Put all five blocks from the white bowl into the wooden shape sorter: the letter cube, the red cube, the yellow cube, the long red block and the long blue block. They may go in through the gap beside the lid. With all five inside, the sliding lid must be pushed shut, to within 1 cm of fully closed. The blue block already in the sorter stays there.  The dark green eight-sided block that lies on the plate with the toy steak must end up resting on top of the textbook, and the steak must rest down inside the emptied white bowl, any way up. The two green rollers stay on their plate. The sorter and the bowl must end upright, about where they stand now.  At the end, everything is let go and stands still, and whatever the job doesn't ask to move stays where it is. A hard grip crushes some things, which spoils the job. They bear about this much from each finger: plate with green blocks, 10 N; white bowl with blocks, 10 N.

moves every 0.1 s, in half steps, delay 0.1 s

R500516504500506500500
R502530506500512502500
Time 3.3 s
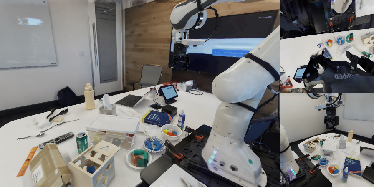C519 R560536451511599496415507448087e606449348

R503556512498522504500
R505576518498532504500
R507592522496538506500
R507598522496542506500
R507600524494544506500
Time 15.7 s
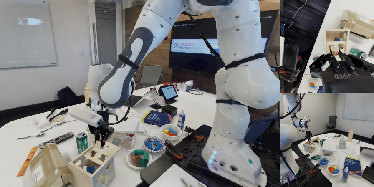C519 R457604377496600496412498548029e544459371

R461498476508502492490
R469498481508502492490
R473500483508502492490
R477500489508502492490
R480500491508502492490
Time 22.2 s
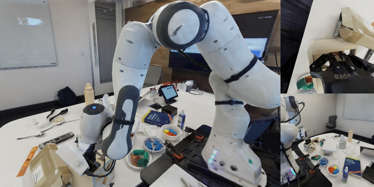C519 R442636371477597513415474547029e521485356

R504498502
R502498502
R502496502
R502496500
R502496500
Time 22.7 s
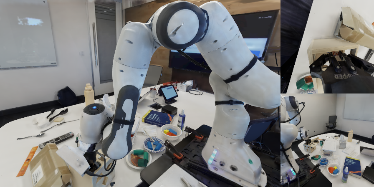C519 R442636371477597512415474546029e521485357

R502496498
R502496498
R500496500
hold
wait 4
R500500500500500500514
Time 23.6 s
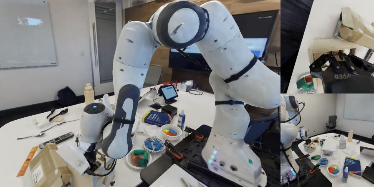C519 R442636371477597512415474547029e521484357

R500500500500500500509
R500500500500500500509
hold
R502486500
R504470500
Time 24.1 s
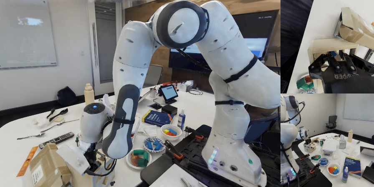C519 R442636371477597512415474547038e521484357

R506444500
R508422502
R512408501
R516400503
R529402515498504490500
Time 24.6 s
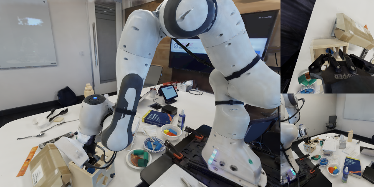C519 R441624370475596511416473546038e527476359

R541408524495504486500
R560434541493506484500
R574458551491506484500
R585482558491506484500
R589496558491506484500
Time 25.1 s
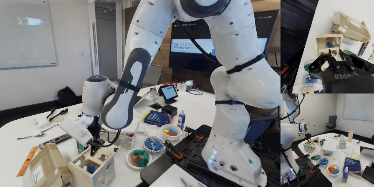C519 R448612377482598509415480549038e536466364

R589502556493506486500
R586502554493506486500
R584500554491506486500
R583500554491506486500
R581498556491506486500
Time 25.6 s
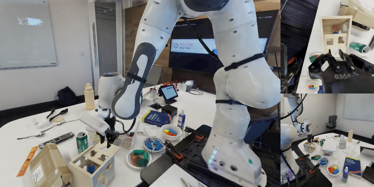C519 R465613390490599504416490553038e542461373

R581498556491506486500
R581500554491506486500
R579500555491506486500
R579500555491506486500
R579500555493506486500
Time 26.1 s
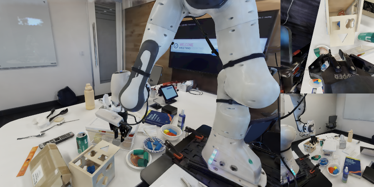C519 R479614400497600500417498556038e546459379

R577502555493506486500
R577502555493506486500
R577502559491506486500
R577502563491506486500
R579504565493506486500
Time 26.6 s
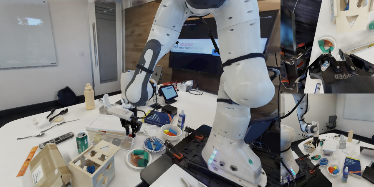C519 R493616411505600496419506558038e550457384

R579504565493506486500
R579504565493508486500
R577504565493508486500
R577506567493506486500
R577508567493506486500
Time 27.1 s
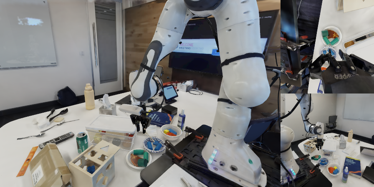C519 R509617423512599490422515561038e554457389

R577510567493506484500
R577512569495506484500
R577516573495504482500
R575518577495504482500
R576520581495504482500
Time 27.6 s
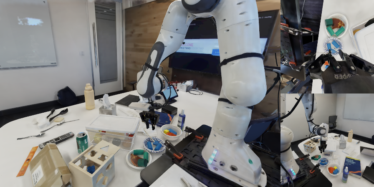C519 R524618433518597485426523563038e556458394

R574522585495504482500
R576524585495504480500
R576524587495504480500
R576524587497502480500
R576524587497502480500
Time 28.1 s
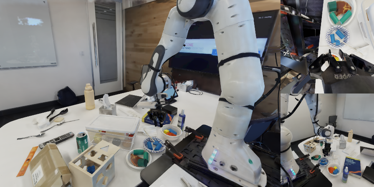C519 R538621444524595481430531564038e556460400

R555520568497502482500
R551522562497502484500
R547524556497500484500
R547524556499500484500
R542522550499500486500
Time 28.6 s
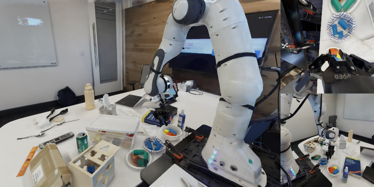C519 R546623451528593478432535565038e554464405

R536524544499500488500
R532524537499498488500
R527524533499498488500
R525522533502498490500
R523522533502498490500
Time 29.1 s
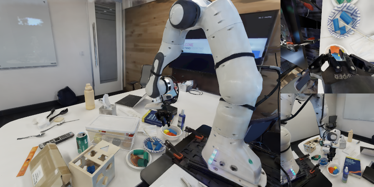C519 R551627453531592477434538565038e553467408

R523520533502498492500
R521520533504498492500
R519520531504498492500
R515518531504498494500
R511514532504498494500
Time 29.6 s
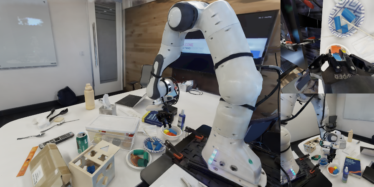C519 R553629453532592476435540564038e552468410

R510512534506498494500
R508510534506498494500
R507510532506498494500
R509510532506498494500
R507510528504498494500
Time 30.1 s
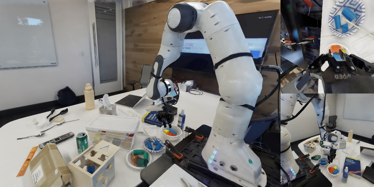C519 R554629455533591476434540564038e552469411

R505508520
R502506510
hold
hold
R498496496
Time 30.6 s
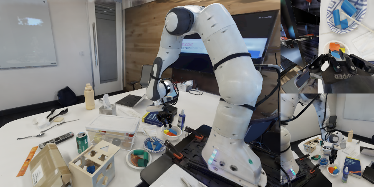C519 R555631457535591478435541564038e550471412

R498494496
R500494496
R500496496
R502496496
R502496496
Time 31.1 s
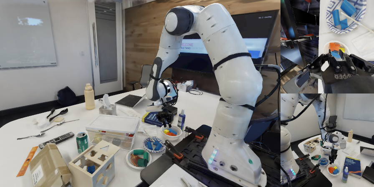C519 R554631457535591478435541564038e550472412

R502496496
R500496496
R506510492
R511524487498502500500
R519540485
R521552485
R520552489
R516552491
R510546492
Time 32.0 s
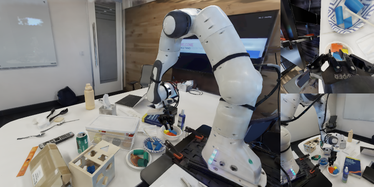C519 R558636455537590477436543564038e548475413

R506542492
R502538492500504506500
R500534492500504506500
R498534492500504506500
R498534492500504506500
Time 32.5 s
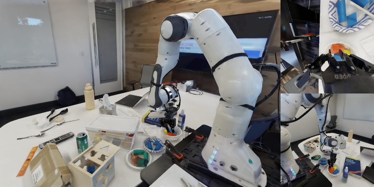C519 R560640455538590478436543564038e546478415

R498534490498504506500
R496530492498504506500
R494526494498504506500
R492522496500504506500
R492520496500504506500
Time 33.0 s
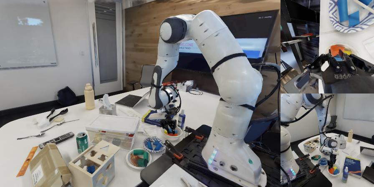C519 R561642454538590477436543564038e546479416

R490520496500504506500
R490520496500504506500
R494516498500504506500
R496512500
R498506502
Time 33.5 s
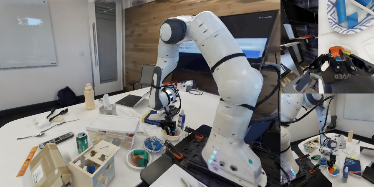C519 R560644453536590477437542565038e546480417

hold
R498498504
R498498502
hold
hold
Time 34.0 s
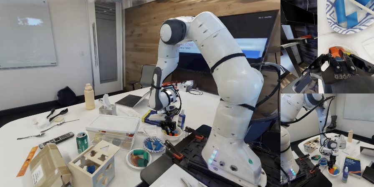C519 R560645453535591477437541566038e546480418

hold
R494484504
R488470507
R480448511
R477428513
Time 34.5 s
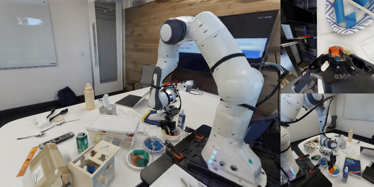C519 R559644454534591477436540566038e547479418

R476418511
R480416509
R490434502
R500452498498498494500
R508470494498498494500
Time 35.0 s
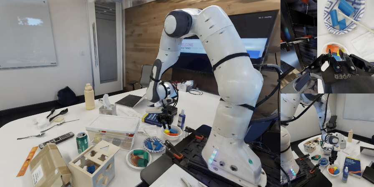C519 R553633458532592477436539566038e550473414

R514480493498498492500
R516484493498498492500
R514484493498498492500
R514484493498498492500
R510484496500498494500
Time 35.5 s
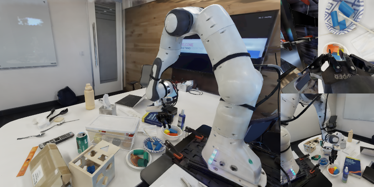C519 R554632457533591476436541565038e550472413

R506488498
R502492498
R502496498
R502498496
R502500496
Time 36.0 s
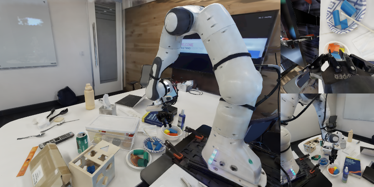C519 R555631457535591476436542564038e550472412

R502500496
hold
hold
hold
hold
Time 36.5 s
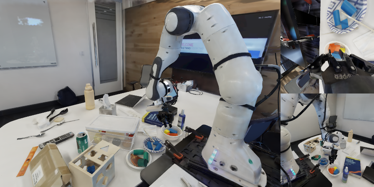C519 R555630457535591476437542565038e550471412

hold
R504504504492486508500
R508504506485472517500
R512506505479462523500
R514506507475458529500
R514506509473456531500
R512506509473454533500
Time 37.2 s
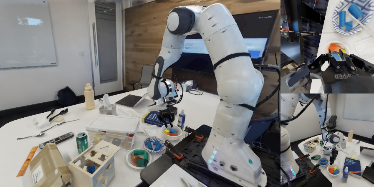C519 R558631457531591473422541547038e554471415

R510506510476454535500
R508506510476452535500
R507506512478452535534
R505508512478454535534
R505508514478454535530
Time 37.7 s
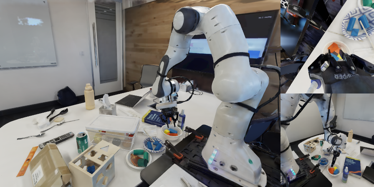C519 R561631458524592468407531520047e562470419

R503508514478454537521
R503508514478454537511
R503508514478454539500
R503508514480456539500
R503510516480456539500
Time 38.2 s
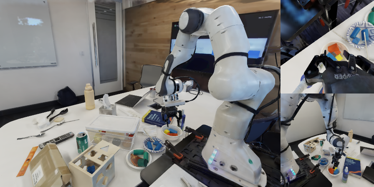C519 R564631459516591463401513489072e570471423

R501512516480456541500
R499516516482456541500
R497518516484462539500
R495520514486466535500
R489518513489478527500
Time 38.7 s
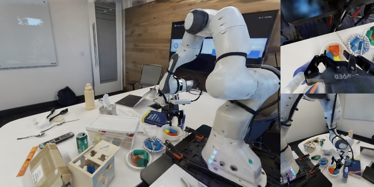C519 R568631459509590458408492462072e578471425

R484518511491488518500
R480516511493496514500
R480514511494498510500
R480514511494500510500
R482514511496500510500
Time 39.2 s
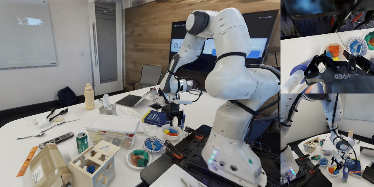C519 R568631460507589456412485456072e580473427

R486514511496500508500
R492512506
R496506504
hold
hold
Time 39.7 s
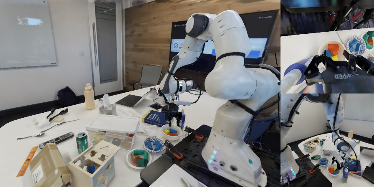C519 R566633461504589454412481456072e581475429

R500496498
R502496498
R502496498
R502496498
R502496498
R502496498
R502496498
R502496498
R501508488506502502500
R503520478510502506500
R503536470514504507500
R503542468514502507500
R501538472512502507500
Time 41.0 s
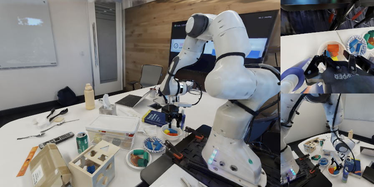C519 R566637458501590457412481457072e581475429

R499536480508502506500
R497536486506500506500
R496536490506500504500
R496536492506500504500
R496534494
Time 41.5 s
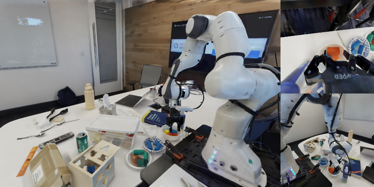C519 R567641455500591459412481457072e581476430

R496532494
R496532494
R496528496
R496524498
R496518500
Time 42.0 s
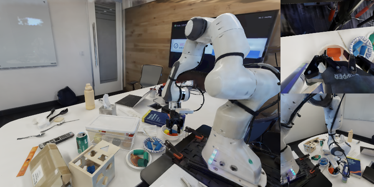C519 R567644453500591459412481457072e581478432

R496516502
R496514502
R496514502
R496512500
R498508498
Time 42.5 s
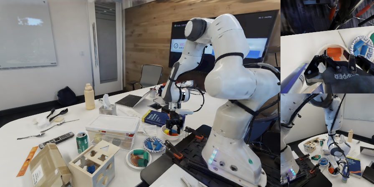C519 R566645454499592461412481456072e581479432

R500504498
hold
hold
hold
hold
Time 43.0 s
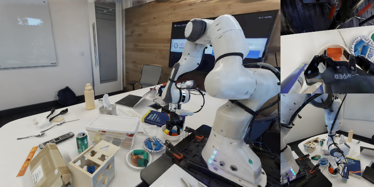C519 R566646454499592461412480456072e581480433

hold
R500498500500500500460
R500498500500500500460
R500498500500500500460
R500498500500500500460
R500498500500500500460
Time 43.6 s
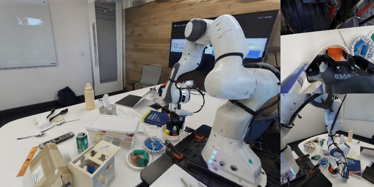C519 R566646454499592461412480456061e582479433

R500498500500500500460
R498484500
R496468502
R494448502
R494432500
R494422496
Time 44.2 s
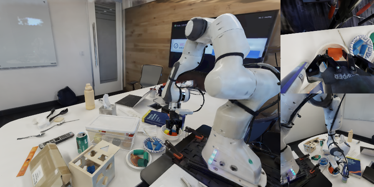C519 R565643455498593463412481456061e582477431

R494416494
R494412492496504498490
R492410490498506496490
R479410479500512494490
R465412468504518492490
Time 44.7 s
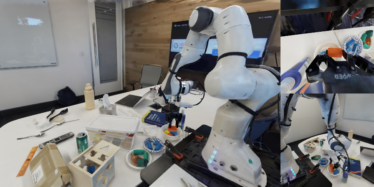C519 R563630456497593463412480457061e582468422

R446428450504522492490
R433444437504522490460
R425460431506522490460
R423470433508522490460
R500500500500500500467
